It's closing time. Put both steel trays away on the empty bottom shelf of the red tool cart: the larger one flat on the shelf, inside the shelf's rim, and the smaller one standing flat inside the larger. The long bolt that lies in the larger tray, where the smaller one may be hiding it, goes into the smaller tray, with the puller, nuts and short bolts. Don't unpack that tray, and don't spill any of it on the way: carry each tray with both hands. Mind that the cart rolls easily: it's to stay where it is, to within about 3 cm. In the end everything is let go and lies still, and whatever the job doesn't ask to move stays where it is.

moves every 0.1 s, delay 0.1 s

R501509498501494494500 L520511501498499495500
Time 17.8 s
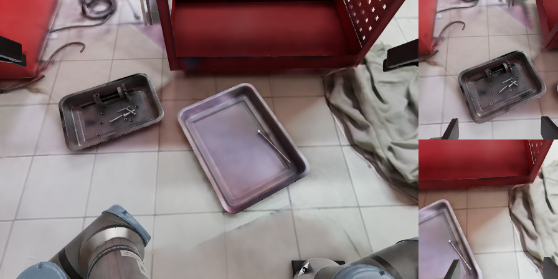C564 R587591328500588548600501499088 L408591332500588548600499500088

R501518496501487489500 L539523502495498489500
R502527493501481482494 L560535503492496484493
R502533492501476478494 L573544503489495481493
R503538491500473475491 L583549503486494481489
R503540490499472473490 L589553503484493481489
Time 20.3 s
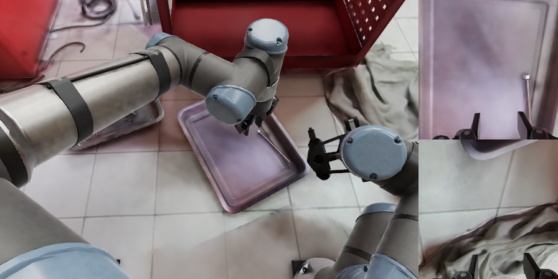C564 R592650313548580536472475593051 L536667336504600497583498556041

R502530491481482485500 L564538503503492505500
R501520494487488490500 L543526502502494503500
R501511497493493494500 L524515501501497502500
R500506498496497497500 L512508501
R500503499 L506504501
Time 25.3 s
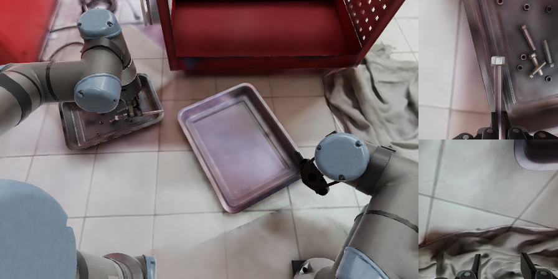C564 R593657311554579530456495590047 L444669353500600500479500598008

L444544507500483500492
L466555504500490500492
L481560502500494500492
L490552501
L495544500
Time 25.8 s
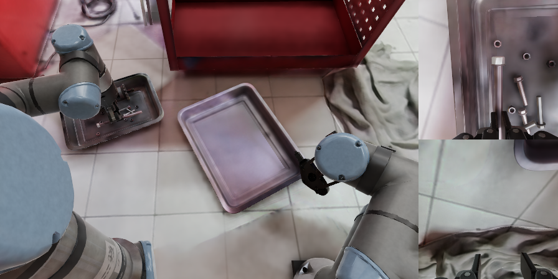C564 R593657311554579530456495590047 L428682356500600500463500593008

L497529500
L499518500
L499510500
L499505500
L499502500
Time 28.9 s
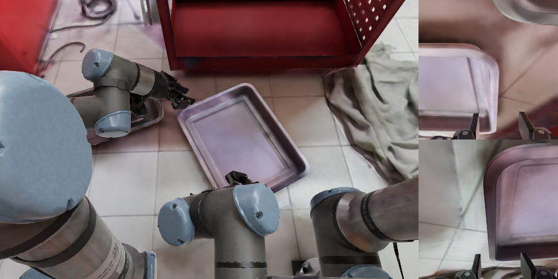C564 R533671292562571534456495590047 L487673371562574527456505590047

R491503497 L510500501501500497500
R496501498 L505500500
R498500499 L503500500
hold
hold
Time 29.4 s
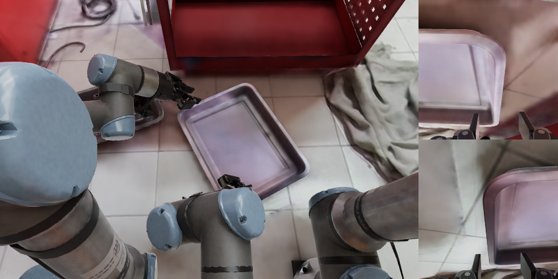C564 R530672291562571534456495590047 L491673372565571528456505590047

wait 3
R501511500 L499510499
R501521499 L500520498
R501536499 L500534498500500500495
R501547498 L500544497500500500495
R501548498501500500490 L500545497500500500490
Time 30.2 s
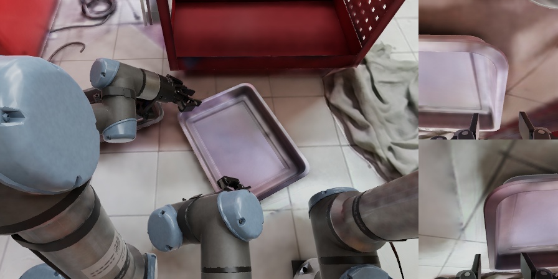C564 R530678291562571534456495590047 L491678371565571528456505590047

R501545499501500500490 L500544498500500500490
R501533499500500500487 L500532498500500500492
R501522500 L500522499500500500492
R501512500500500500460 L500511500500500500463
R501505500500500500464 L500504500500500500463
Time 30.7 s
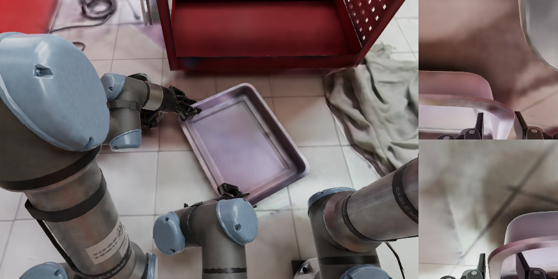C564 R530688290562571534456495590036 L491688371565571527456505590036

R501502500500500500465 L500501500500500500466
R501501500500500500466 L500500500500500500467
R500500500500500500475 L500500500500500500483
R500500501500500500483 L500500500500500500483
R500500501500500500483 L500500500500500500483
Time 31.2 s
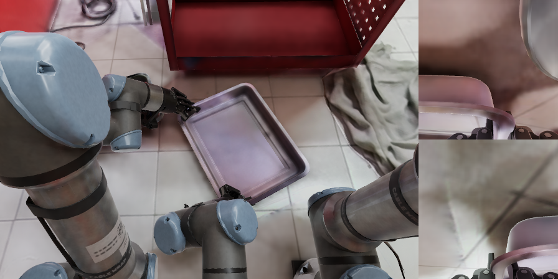C564 R530689290562571534456495590018 L491689371565571528456505590017

R498493501500500500483 L497493501
R496485501 L495485502
R494471503500499500490 L491471503500499500490
R493459505500498500490 L488458504
R501449510500494500490 L486447502501494500490
R510442514500490500490 L484440500501490500490
R527442521500485500490 L486440496501484500490
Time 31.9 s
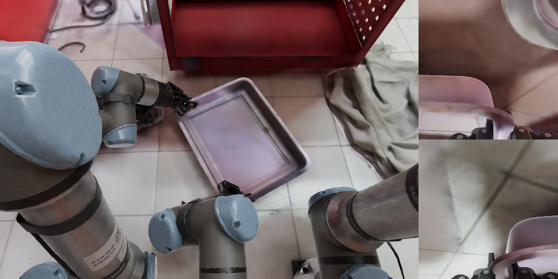C564 R529678292561571536454495589018 L488678371564571529454506589017

R540445525500480500490 L487443492501480500490
R550449530500477500490 L491447488500477500490
R557452534501475500490 L493450485500475500490
R560457538501473500490 L497454482501474500490
R562461540501472500490 L499458480501473500490
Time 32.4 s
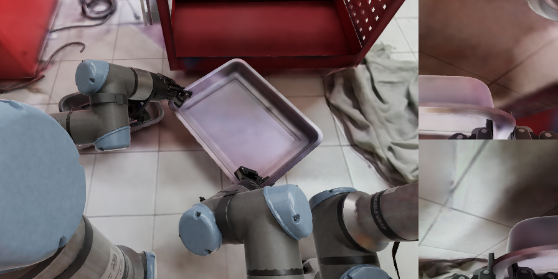C564 R542662300552571548436495576018 L485662368556571542435506576017

R563467544500471500490 L503464478501472500490
R564472547500471500490 L505468476501471500490
R563478550500470500490 L509474473501470500490
R563482552501470500490 L512478471501469499490
R557488551501471500490 L517483470501469499490
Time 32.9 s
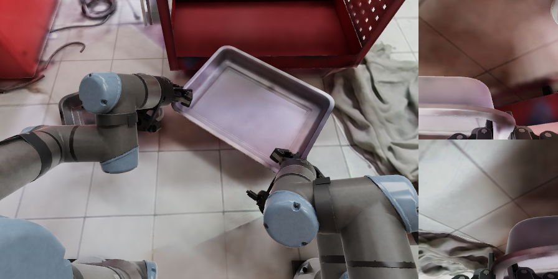C564 R561653313534572561416495553017 L486653361540572557416505553018

R547491542502477499490 L514487477501476499490
R541493539501479500490 L517490476501476499490
R536493535502482499490 L514493482501484499490
R533495535501483500490 L518496479501482499490
R530496533502484500490 L515497484501487499490
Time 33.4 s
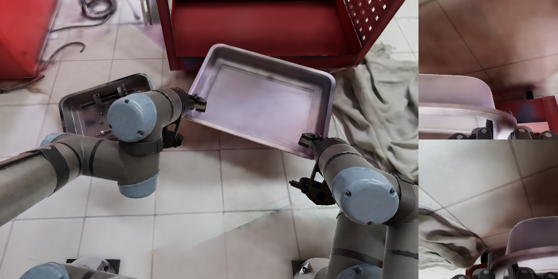C564 R573651324520572566406495535018 L489651355526571565405505532017

R532497537502482500490 L519498480501483499490
R528498533503483500490 L516499485501487500490
R531499539503481500490 L520500483501484500490
R533501544503478500490 L524501481501482500490
R531502542502480500490 L524502482500482500490
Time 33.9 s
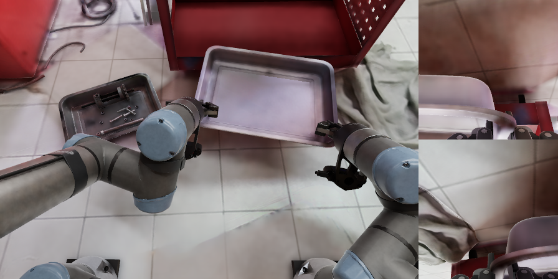C564 R582651334509572569402494518018 L494651350515571569401505516017

R528501540502481500490 L523502483500483499490
R520500529502487500490 L517501488500488499490
R513500519502491500490 L511500492501493500490
R508500511501495499490 L506499496501496500490
R504500506 L503499499
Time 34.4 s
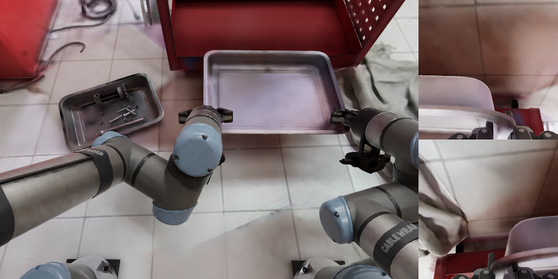C564 R589652344497571570400494501018 L499651345504571570400505501017

R503499503
R502499502
hold
hold
hold
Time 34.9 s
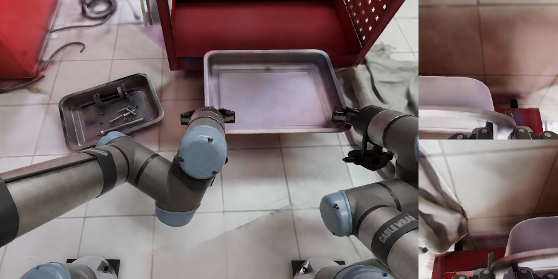C564 R590651345496571571400495499018 L500651345504571571400505500017

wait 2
R500501510 L499500511
R500502520 L499501522
R499502537 L498501538
R499502549 L498502551
R499502563 L498502564
R499503572501501501490 L498502573
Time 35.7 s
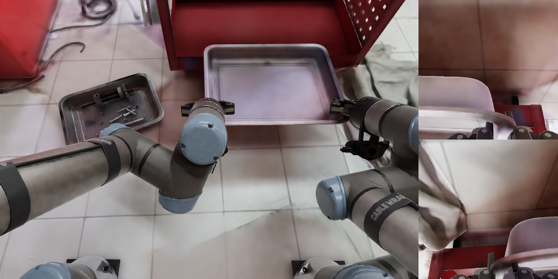C564 R590651353496571571400495500018 L500652352503570571400505500017

R499503578 L498502579
R499503582 L498503583
R499503584 L497503584
R498503585 L497504585
R498503585 L497504585
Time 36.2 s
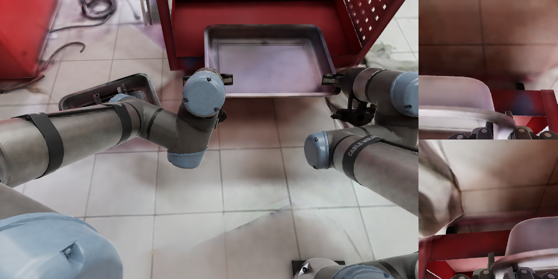C564 R590652376496570571400495500018 L500652376503570571400505499017

R498503585 L497504586
R498503585 L497504586
R498503585 L497504586
R498503583 L497504583
R498503581 L497504581
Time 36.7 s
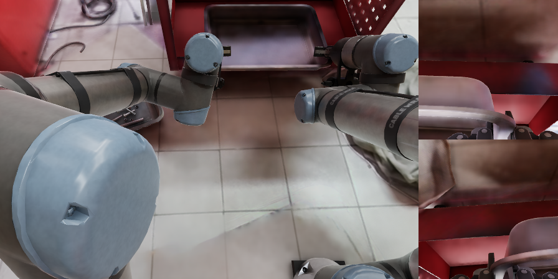C564 R590653404496570571400495500018 L500653404503570571400505499017

R498504576 L497505576
R498504572 L497506572
R499512561 L497513562
R499519552 L497520553
R499530535 L498531537
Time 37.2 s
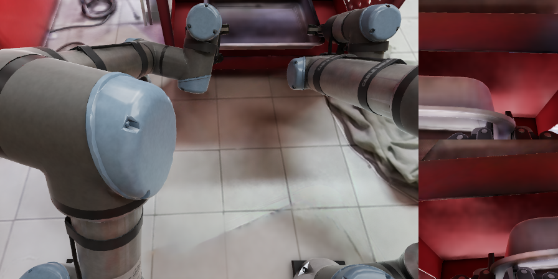C564 R590655424496570571400495500018 L500654424503570571400505499017

R499538522 L498539523
R499541512 L498542513
R499542506 L498543507
R499536502 L498537503
R499530501 L498531501
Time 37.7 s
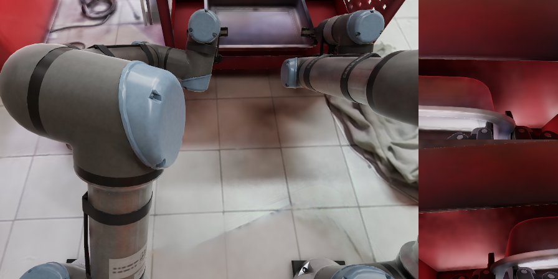C564 R590667432496570571400495500018 L500666432503570571400505500017

R499521499 L498522500
R499513499 L498514500
R499507499 L498509500
R499505498 L498506499
R499503498 L498504499
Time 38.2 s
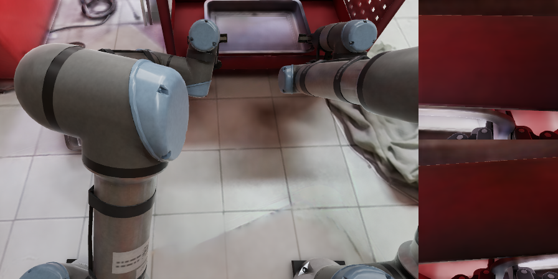C564 R590671432496570572400494500018 L500671432503570571400505500017

R500503498 L498503499
R500502498 L498503499
R499502498 L498503499
R499502498500500500518 L498502499500500500518
R499502498500500500518 L498502499500500500518
R499500498500500500518 L498501500500500500518
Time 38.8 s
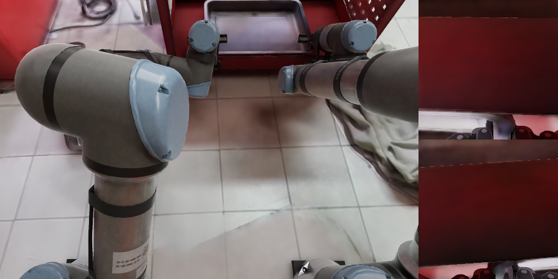C564 R590671432496570572400494500018 L500671432503570571400505500017

R499499498500500500518 L499499500500500500518
R499488498500500500516 L500489499500501500509
R498477498 L500478499
R498465486 L500465486
R498456473 L500455474
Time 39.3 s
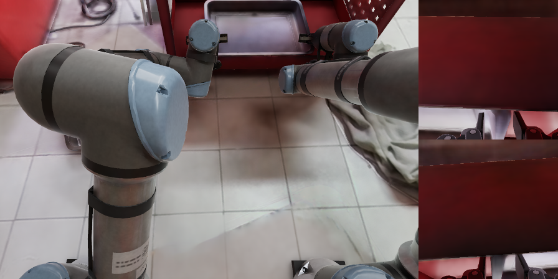C564 R590669432496569572400495500035 L500669432503570571400505499035

R499452456 L501451456
R498451442 L501451442
R498455426499500500507 L501455426500500499507
R498459413499500500507 L501459414500500499507
R485468408500499500512 L490468406500499500511
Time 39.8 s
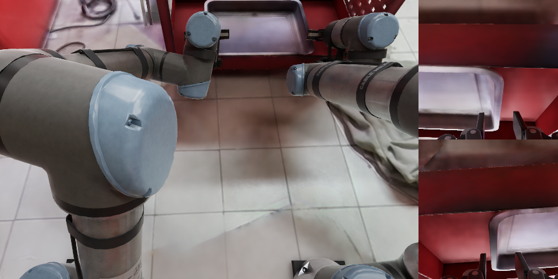C564 R591656419496570572400495500035 L500656419503570571400505500035

R473475407500498500512 L479475402500498500511
R448488424500496500509 L458488414501496500505
R427499441501494500505 L440499426501494501500
R410508457501493500500 L425508439501493501500
R400513468501492500500 L416513448501492501500
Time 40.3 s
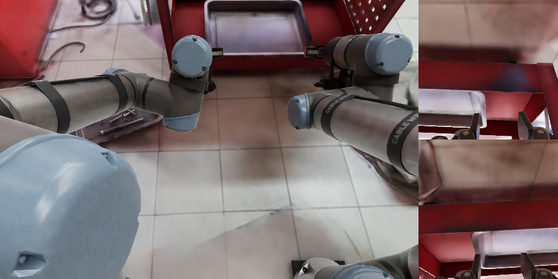C564 R580650395495570572400496497047 L491649393501570572400505496046

R394516474502492500500 L412516454501492501500
R391517478502492499500 L410518456501492501500
R390518479502492499500 L410519458501492501500
R390520480501491499500 L409519458502492501500
R390520480501491499500 L409519458502492501500
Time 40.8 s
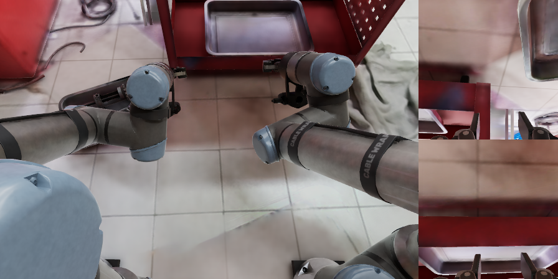C564 R548654388489568572401497488047 L464654379493569572401503488046

R390520480501491500500 L409519458502492501500
R389520480501491500500 L410519458501492501500
R389519481502491500500 L410519459501492501500
R389519480502491500500 L410519459501491501500
R389519480502491499500 L410519459501491501500
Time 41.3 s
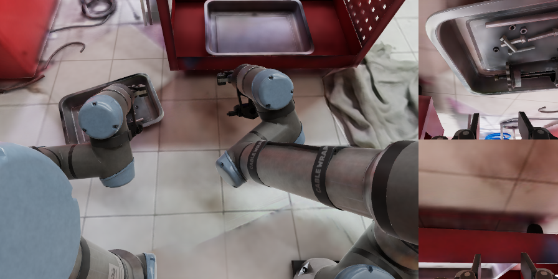C564 R512661383482567572403498478047 L433661367485568572403502478046

R389519480502491499500 L410519459501491502500
R389520480501491499500 L410518459501492502500
R391519481501492500500 L412518459501492502500
R393520481501492500500 L414518460501492501500
R400518482501492500500 L420517462501493501500
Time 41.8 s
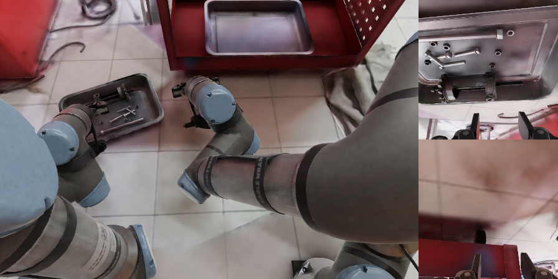C564 R479666379476566571405499469047 L405667355477567571405501469046

R406517482501493500500 L425516465501493501500
R431513486501495500500 L446512474501495501500
R454508490500497500500 L465508483501497501500
R474505493 L482504490
R486502495 L492502495
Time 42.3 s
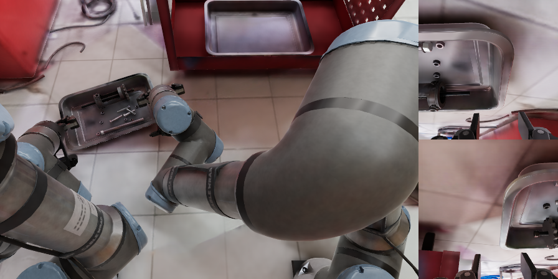C564 R458670376473565570407500464047 L387670348472566570407500463046

R493501497 L497501498
R496501497
R498501498
hold
hold
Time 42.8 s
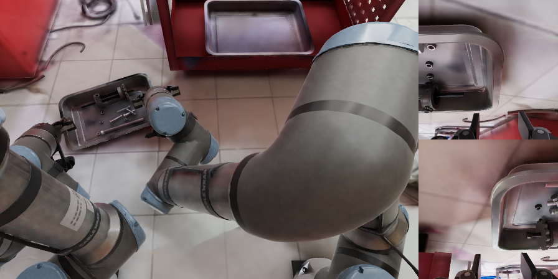C564 R456671375472566570407500463047 L386671347472566570407500463046

hold
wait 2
R502511500 L501511499
R502522500501499500500 L501521498
R502537500 L502536497500499500500
R502548501 L502547496
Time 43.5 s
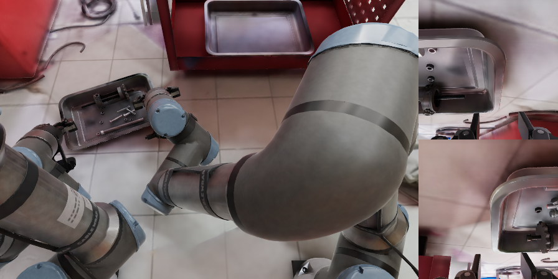C564 R456673375472566570407500463047 L386673347472566570407500463046

R502549501500499500490 L502548497500498500491
R502547501500499500490 L501546497500499499491
R501535500500499500487 L501534498500499499488
R501523500500499500487 L500523499
R500512500500500500460 L500512500500500500463
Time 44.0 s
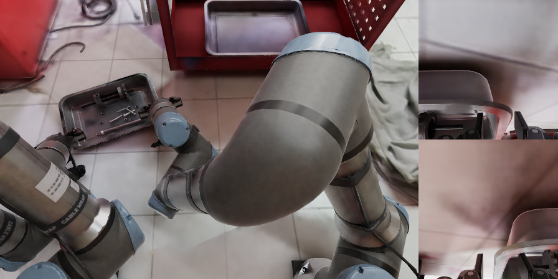C564 R456687375471565570407500462037 L387687346472566570407500462037

R500504500500500500464 L499504500500500500463
R500501500500500500465 L499501500500500500466
R500500500500500500467 L499499500500500500467
R500500500500500500475 L499499500500500500482
R500500500500500500482 L499499500500500500482
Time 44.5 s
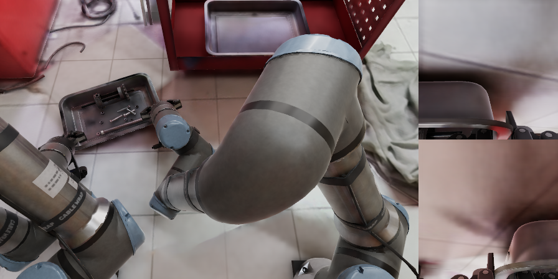C564 R456688375471565570407500462019 L387688346472566570407501462018

R500500500500500500482 L499499500500500501482
R500500500500500500482
hold
R500491499 L499491499
R500483498 L499483498
R505468495500501500490 L503468498500501500490
R510454492500503500490 L507456498500502500490
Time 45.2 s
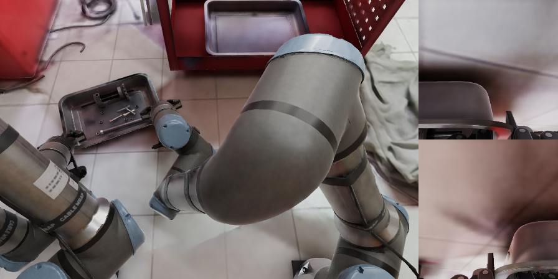C564 R456686374471566570407500462019 L387685346471566570407500462018

R526451485500507500490 L519454503500507499490
R541452480500512500490 L530455507500511499490
R557462474501517500490 L544464514500516500490
R569471470501520500490 L554473519500520500490
R576478467501523500490 L563480524500523500490
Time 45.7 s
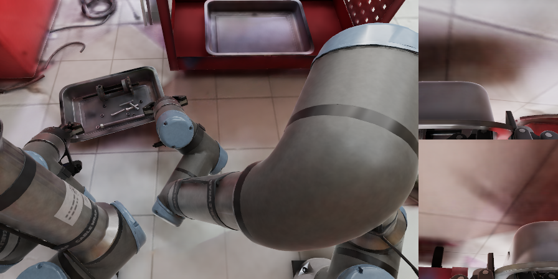C564 R465675369478566572404500470019 L393674347478566572405500470018

R580482465501524500490 L568484527500525500490
R583483466501524500490 L574485528500525500490
R584484467501524501490 L578485528500524500490
R585483473501521501490 L582485526500521500490
R586482478501518501490 L585484524500518500490
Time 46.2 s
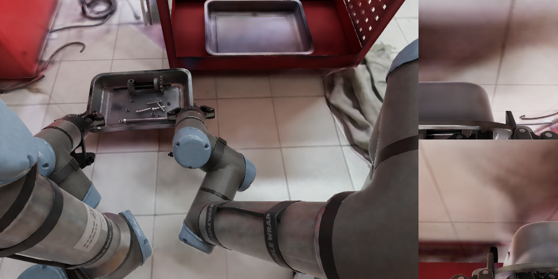C564 R489669359496566575400500495019 L414668355496566575400500494018

R587481484501514500490 L587483521500514499490
R587480489501511500490 L588482518500511499490
R587480495500508500490 L588480515501508499490
R588479498500506500490 L589479512501505500490
R588479502500503500490 L588478510
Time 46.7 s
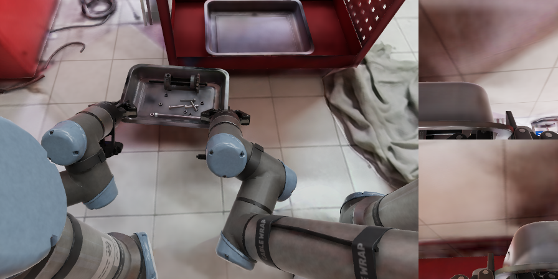C564 R517663354507566575400500510019 L442663361508566575400500510018

R588479504 L588478508
R588478507 L588478507500499500490
R588478509500498500490 L587478505
R588478512501497500490 L587478504500496499490
R587477514501496500490 L586477503500495499490
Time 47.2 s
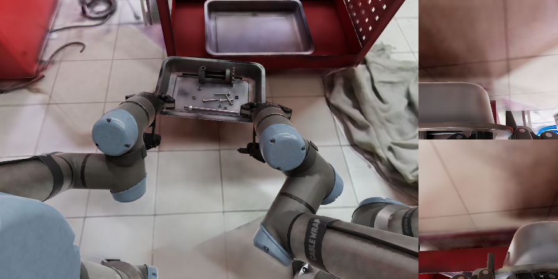C564 R541658355508566575401500510019 L466657362508566575401500511018

R587476515501494500490 L586477501500494500490
R587476517501494500490 L586477500500493500490
R582476517501493500490 L582478499500493500490
R578476517501493500490 L577479499500493500490
R566479515501494500490 L565482499500494500490
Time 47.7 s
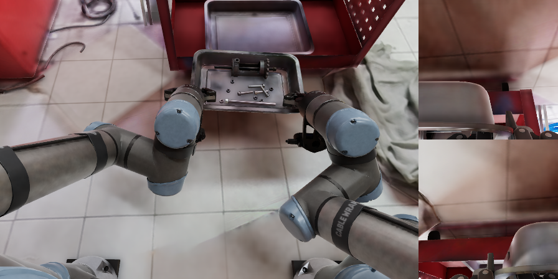C564 R567652359504566575400500505019 L492650363504566575400500505018

R555482513501495500490 L555485499500495500490
R538487510501496500490 L537490499500496500490
R524491507 L524494500
R513494504 L513497500
R506496503 L506499500
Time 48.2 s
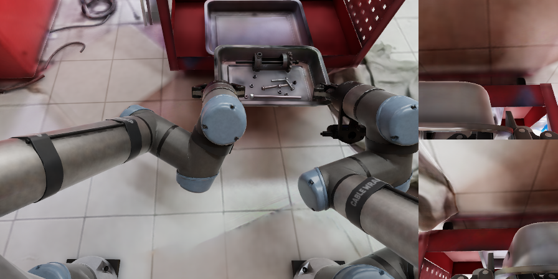C564 R582648362500566575400500500019 L507646362500566575400500500018

R503497502 L503500500
R501497502
R500498501
hold
hold
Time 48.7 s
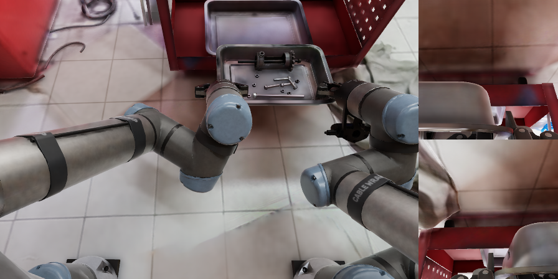C564 R583647362499566575400500499019 L508646362500566575400500499018

hold
hold
hold
hold
hold
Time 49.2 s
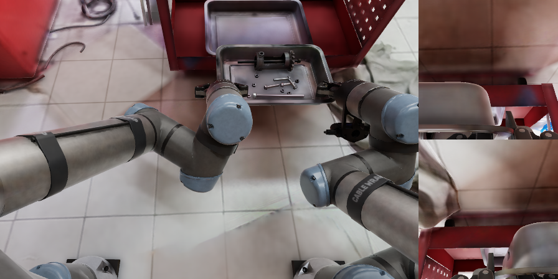C564 R583646363500566576400500499019 L508646362499566575400500499018

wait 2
R500501509 L500501509
R500502518501500500490 L500501518501500500490
R500503534 L499503534502500500490
R500504548502500500490 L499503548
R499505562503500500490 L499504562503500500490
R499506572503500500490 L499505572504500500490
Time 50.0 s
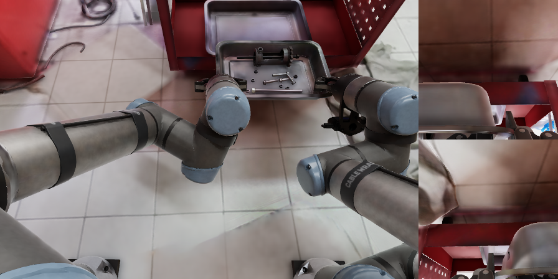C564 R583647371499565576400500499019 L508647370499565576400500499018

R499507579504500500490 L499506579504500500490
R499508583504500500490 L498507582504500500490
R499508583504500500490 L498507583503500500490
R499508582503500500490 L498507582503500500490
R499508579 L499507579
